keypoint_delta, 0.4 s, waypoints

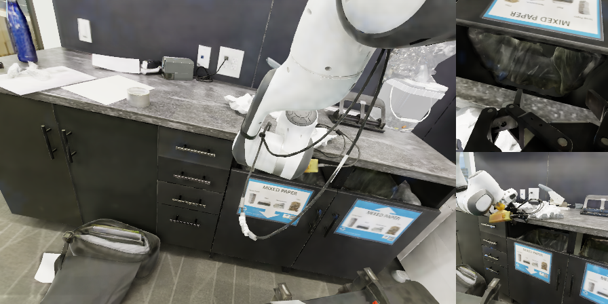R 275 405 680, 24 72 65, -96 25 8, 88. Camera 372, 10 54 84, 98 -18 0

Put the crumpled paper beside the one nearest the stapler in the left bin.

R469388620403567493399470473
